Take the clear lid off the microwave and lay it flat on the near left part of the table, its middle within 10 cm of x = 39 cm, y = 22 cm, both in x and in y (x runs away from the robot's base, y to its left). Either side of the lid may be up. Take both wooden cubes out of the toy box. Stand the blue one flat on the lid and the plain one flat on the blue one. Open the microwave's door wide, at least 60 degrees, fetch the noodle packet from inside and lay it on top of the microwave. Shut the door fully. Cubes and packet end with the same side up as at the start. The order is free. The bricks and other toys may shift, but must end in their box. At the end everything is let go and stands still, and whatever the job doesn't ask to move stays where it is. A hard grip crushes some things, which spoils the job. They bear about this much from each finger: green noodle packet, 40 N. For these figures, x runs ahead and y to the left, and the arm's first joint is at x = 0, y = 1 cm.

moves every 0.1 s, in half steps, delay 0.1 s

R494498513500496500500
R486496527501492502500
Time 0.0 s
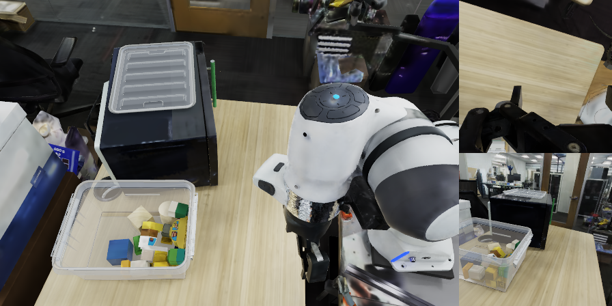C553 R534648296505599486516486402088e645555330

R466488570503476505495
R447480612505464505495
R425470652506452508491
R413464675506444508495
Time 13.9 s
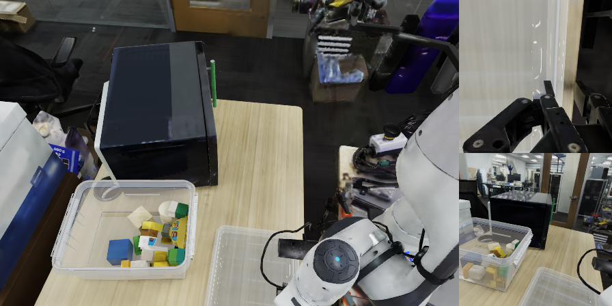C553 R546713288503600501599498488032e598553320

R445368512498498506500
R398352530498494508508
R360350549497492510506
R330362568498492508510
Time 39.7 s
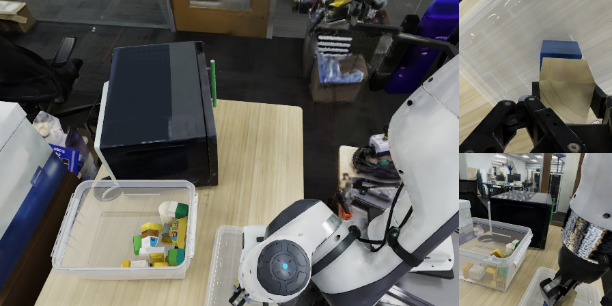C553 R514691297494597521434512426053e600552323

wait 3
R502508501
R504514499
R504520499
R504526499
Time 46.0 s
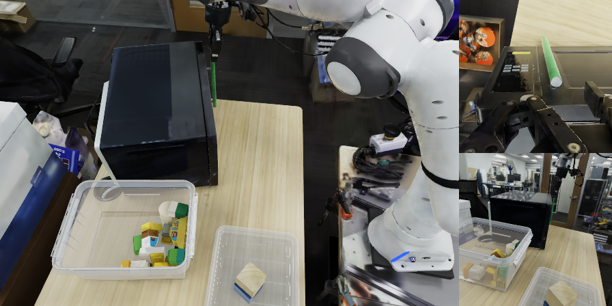C553 R488652457487599497514499401050e567576362

hold
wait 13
R500518500
R497536503
R495552503
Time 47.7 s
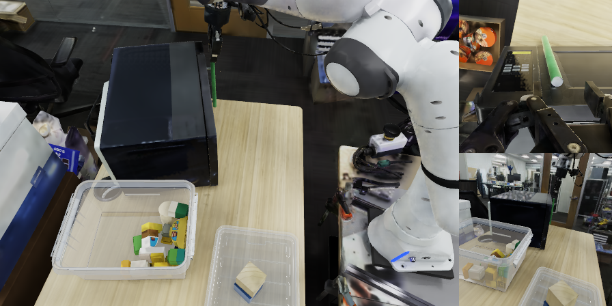C553 R488653457487599497514499401050e566576362

R490564506
R489562509
R491556512
R491538512505498504500
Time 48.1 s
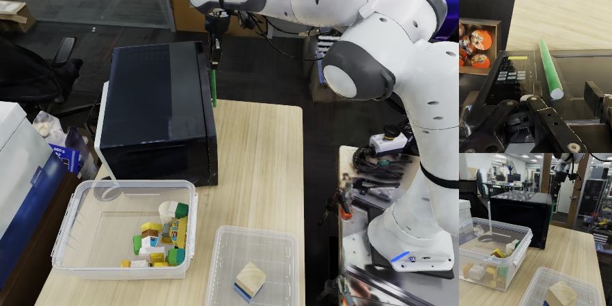C553 R488659456488599496513497401050e565577362

R493524511505496504500
R494514509503496503460
R494510509503498503460
R492508508503498503460
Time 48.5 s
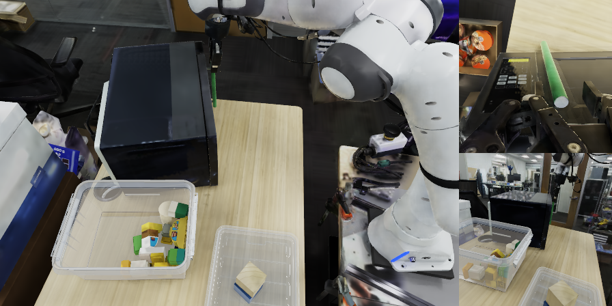C553 R488662457488599496514498401042e565578362

R492510508503498503463
R494510507503498503472
R497508503501498502481
R498508499500498500485
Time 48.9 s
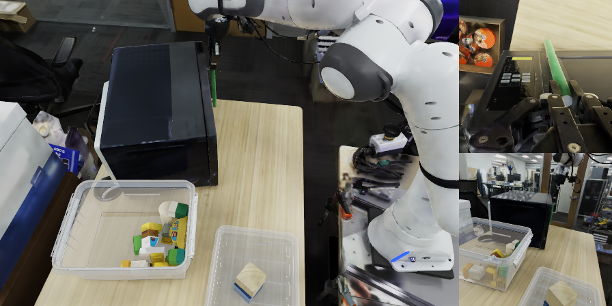C553 R487662458487599498514500401016e565578362

R498508499500498500485
R498508499500498500485
R498508499
R498508499
R498508499
R498508499
R511508499500504500490
R525508499500508500490
R540508498500514500490
R557508497500520500490
R586508495499528498490
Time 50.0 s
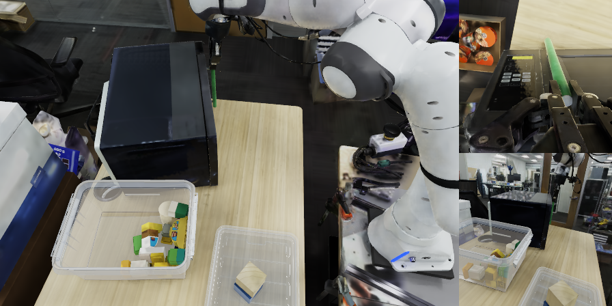C553 R487662458485599498513500401016e565577362

R614508492497534495490
R661508480496546493490
R703508469494556490490
R738508447492566490490
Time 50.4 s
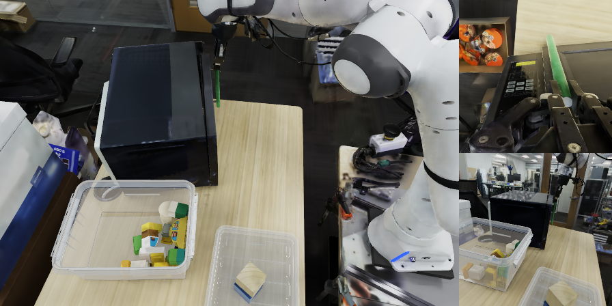C553 R494662458483598502498501400016e570571358

R735508428496570493490
R718508406499570496490
R706508392501570498490
R688506373501570502490
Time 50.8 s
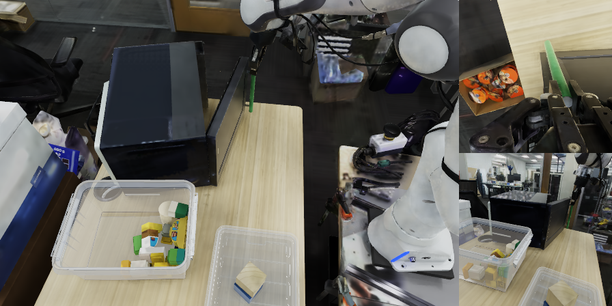C553 R525662450489599505464500407016e590558350

R677506362501568504490
R660506347500568508490
R647506335500568508490
R625506331502564507490
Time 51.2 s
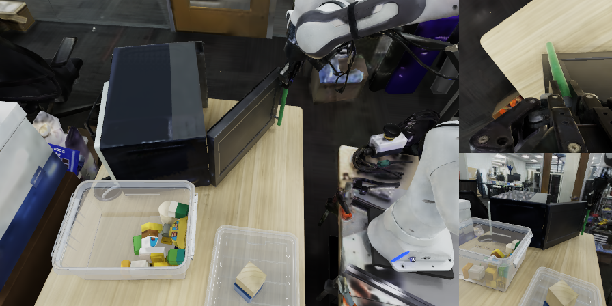C553 R551662430493599509430501429016e627552340

R609506331503562505490
R587506339501556504490
R571506347499550502490
R553504367499542502490
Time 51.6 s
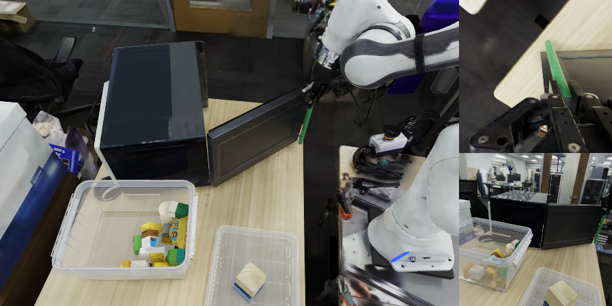C553 R563662411493599512414500449016e647556326

R542504383500536500490
R530504405500528500490
R524504420500524500490
R518504434498520499490
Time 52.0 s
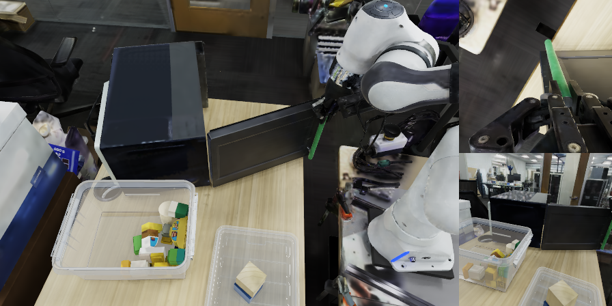C553 R568662397495599513406500465016e658563313

R516504442498516499490
R512504458498512499529e539532486
R510504470498508499529e531524494
R508504479496506499528
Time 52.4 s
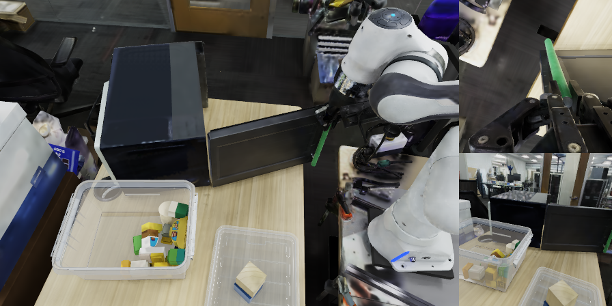C553 R570662391496599514404500471021e662567308

R507502483496504499519
R508502486496504499511
R508502488
R505502489
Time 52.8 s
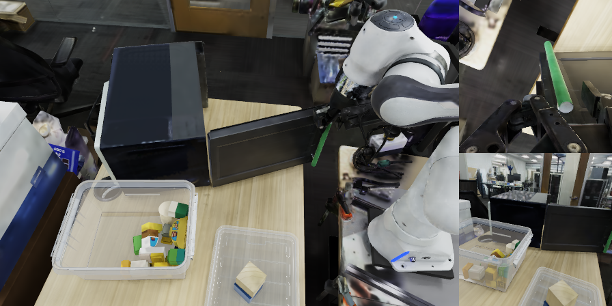C553 R570663389496599514404500472045e664568307

R504502493
R502500499
R502500501
R501500504
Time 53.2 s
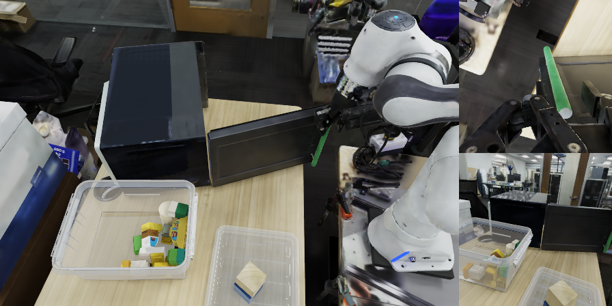C553 R570663388496599512404499473045e665569308

R501500504
hold
hold
hold
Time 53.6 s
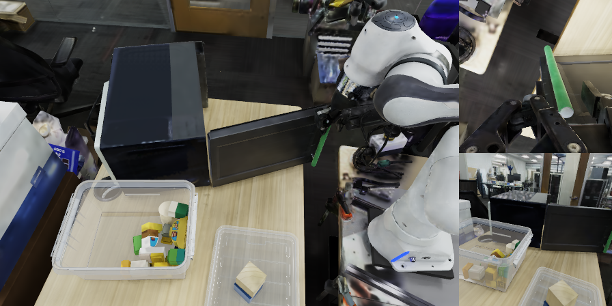C553 R571663388496599513404499473045e666570308

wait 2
R499480502
R499458502
R499432502
R496412501
R488414499
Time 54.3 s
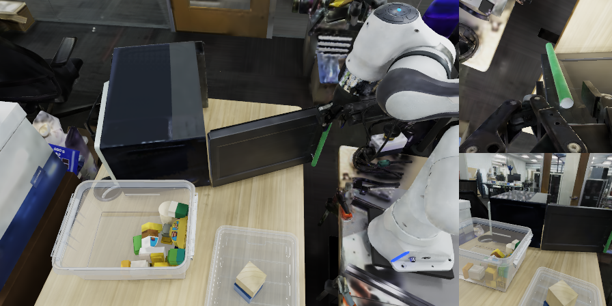C553 R571658389496599513404500474045e667571308

R480422499
R467440499489498503500
R458452503478498506500
R427464515458496511500
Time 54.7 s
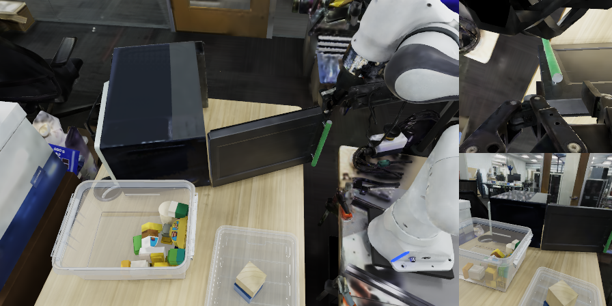C553 R569648390494599513403498474045e668571310

R400474531442494515500
R386482544436492516500
R383490555439492512500
R391498557445492510500
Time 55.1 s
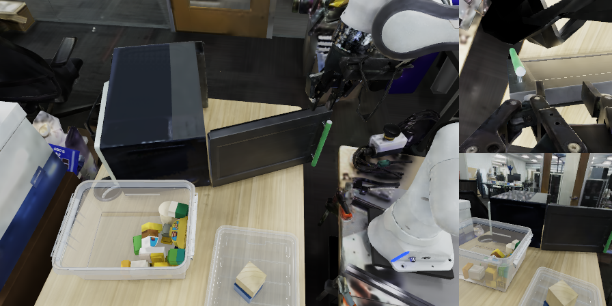C553 R558643391483598487405480476045e661563323

R402502556452492508500
R406504555463492513500
R406506557470490519500
R391516566471490529500
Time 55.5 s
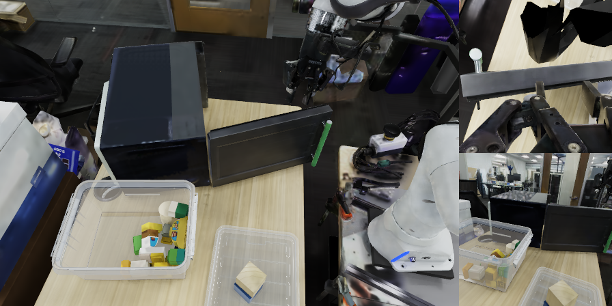C553 R544644396476590463407468481045e642554339

R378526576471490538500
R376540582473490538500
R379554585480490536500
R380572581493492533496
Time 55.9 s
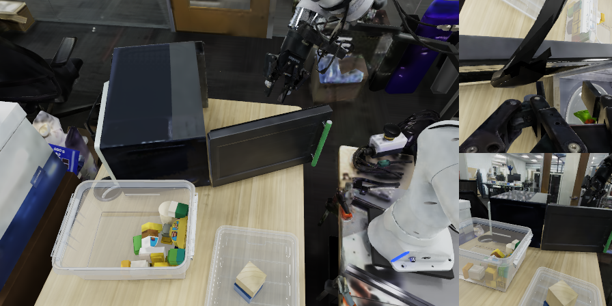C553 R529646402459573445417445488045e619552347

R379592577504496532500
R379620564509502536500
R379636554510508540500
R386638544511512544500
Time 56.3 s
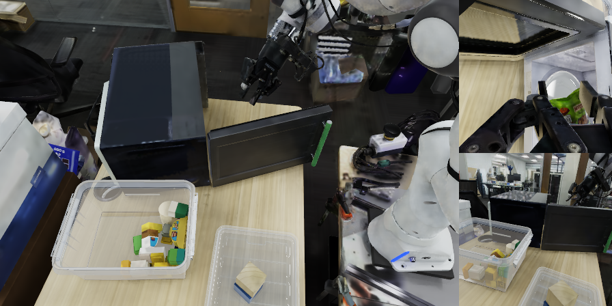C553 R511657409446563444429430490040e588558350

R394634539511516544500
R402622533517518538500
R408612527523518531500
R417594517527518524500
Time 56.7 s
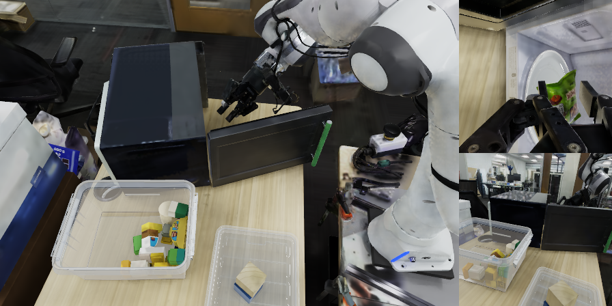C553 R495675411431552450444418492040e572568353

R425582509528518520500
R438566506525518515500
R451558503523518513500
R464548505518514509500
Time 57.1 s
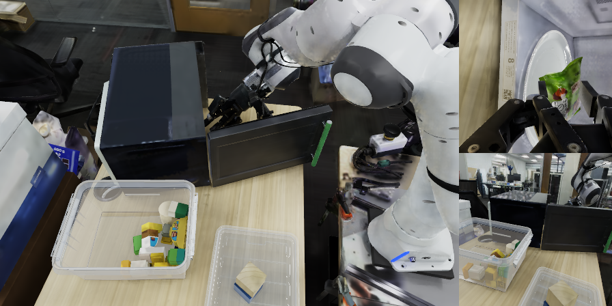C553 R482686410423550461451414486040e566573353

R471542507515512506500
R475538508512510503500
R475538510508508502500
R476536510508506502500
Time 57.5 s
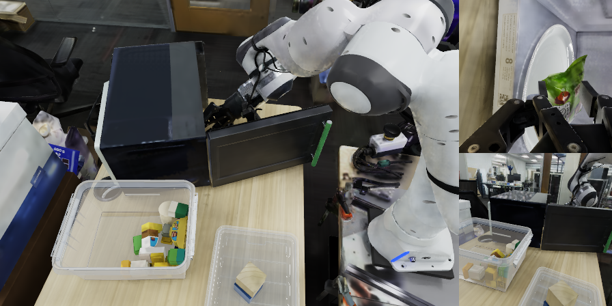C553 R477690408420549465454413484040e563574351

R476536512506506500500
R481532516506506500500
R486528519506506500500
R492524521506506500500
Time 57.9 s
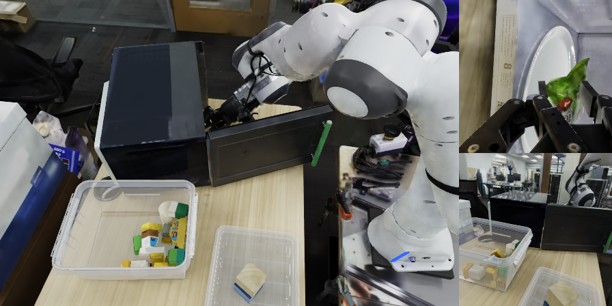C553 R474692406420549465454413483040e562575351

R496522524506506500500
R496522522506508500500
R496520522506508500500
R497518518504506501500
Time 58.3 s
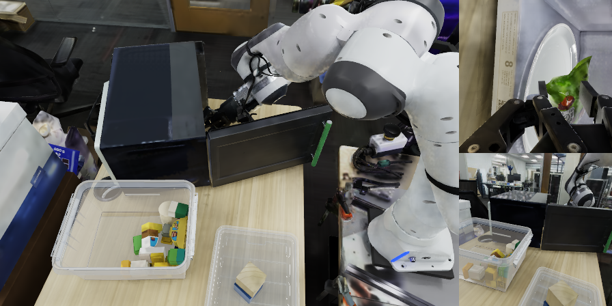C553 R474692407420550467453413483040e561576351

R499512512
R499506510
R500502506
hold
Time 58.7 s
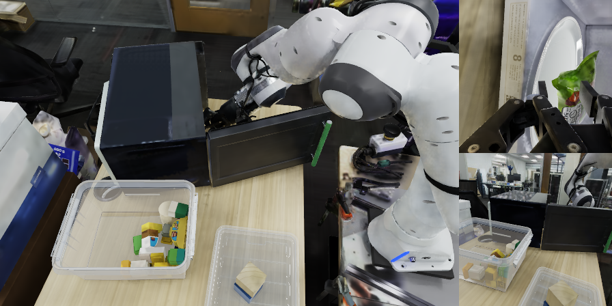C553 R474695409419550469453413483040e560577352

R499496498
R499496498
R501498496
R501498498
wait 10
R495500496
R489504495
R483508495
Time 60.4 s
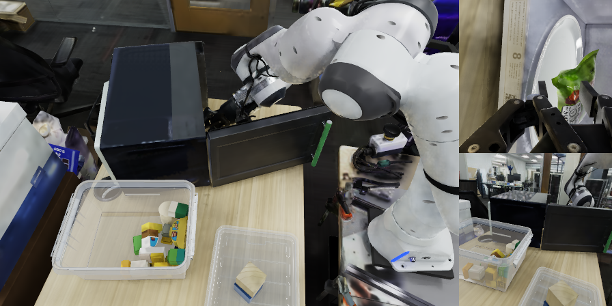C553 R473695409419550469453413483040e560577352

R478510496
R476512498
R473516499
R473518501
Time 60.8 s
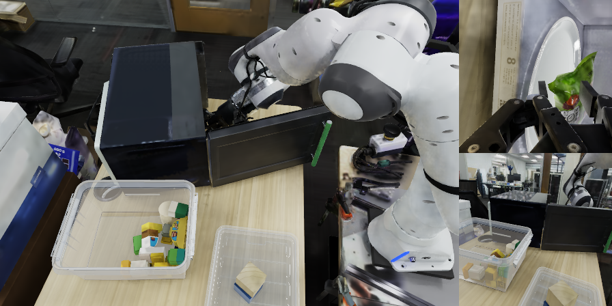C553 R471695407418549469454413483040e560578352

R475522501
R481520503
R481520503
R479520502
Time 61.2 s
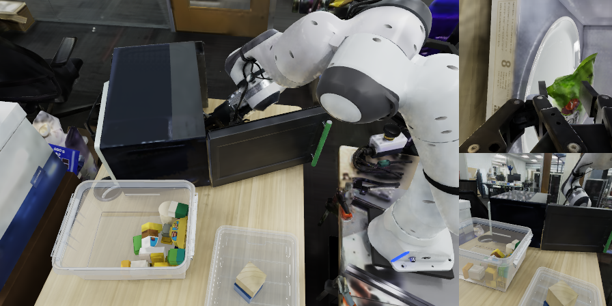C553 R468696407418549469454413483040e559579352

R481518503
R479518502
R479520501
R481518501
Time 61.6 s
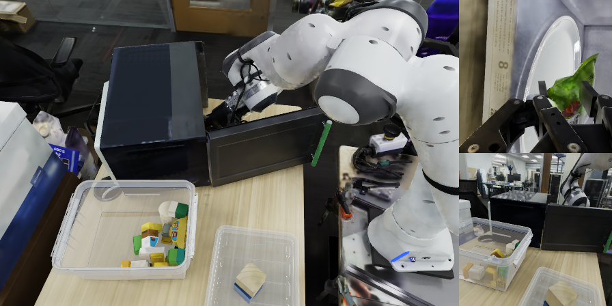C553 R467696406418549469455413482040e558579351

R487518503
R488514505
R492514506
R492512506
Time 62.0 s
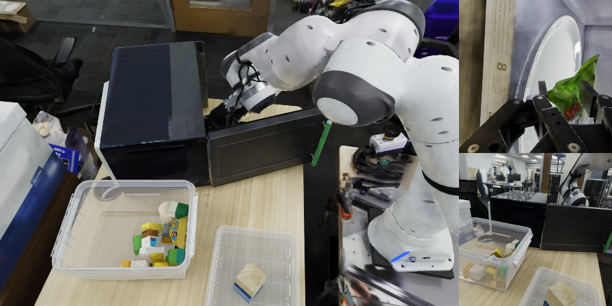C553 R465697406418549469455413482040e558580351

R492514506
R493512504
R495510503
R498506501
hold
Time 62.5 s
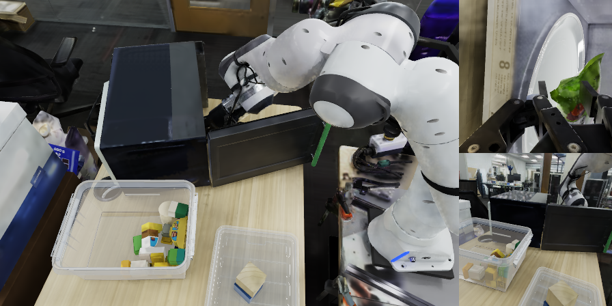C553 R464698406419549469454413483040e557581352

hold
hold
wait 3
R502500501500500500460
R502500499500500500460
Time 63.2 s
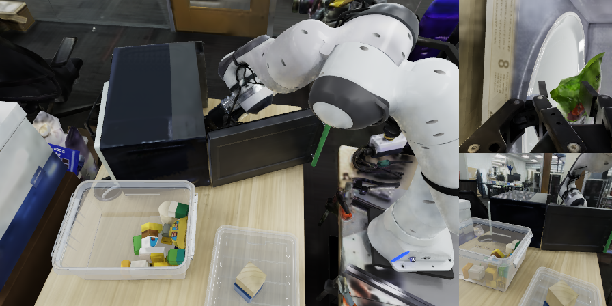C553 R464699406419550469453413483037e556582351

R502500499500498500464
R501496498500498500472
R501498498500498500479
R503500497500500500483
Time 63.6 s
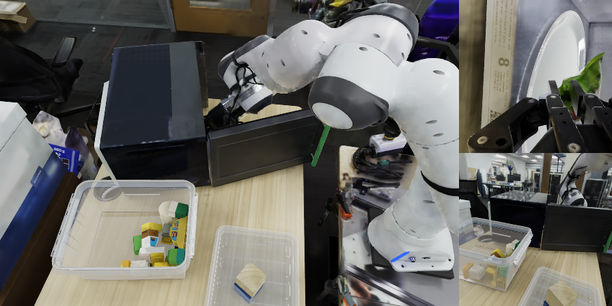C553 R464698407419550469453413482018e556582351

R505500497500500500484
R505500497500500500484
R505500497500500500484
R505500497
R505500497
R505500497
R505500497
R509488498499500504490
R515474500498500508490
R520464503497500512490
R525456507496500514490
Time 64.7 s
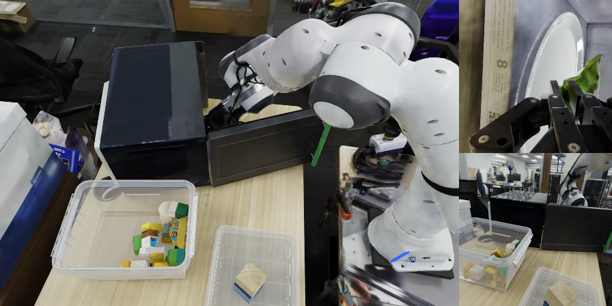C553 R465697406419549469454413483014e557581352

R534448511494500521488
R541444515493498527490
R545442517491498533491
R545442518491500535493
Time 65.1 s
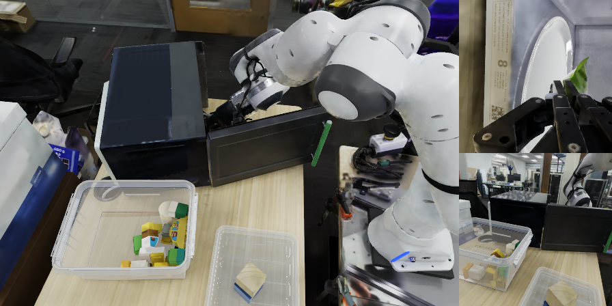C553 R470694407416542467460409487007e560579354

R535446516493500531495
R522448512496502528500
R502454507498500522500
R491456504502500517500
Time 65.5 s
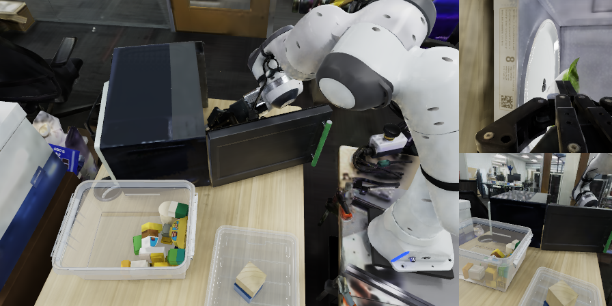C553 R478691409412532465469405491004e562579359

R483460502502500515497
R483462502503500513497
R483462502503500513497
R484462504503500513497
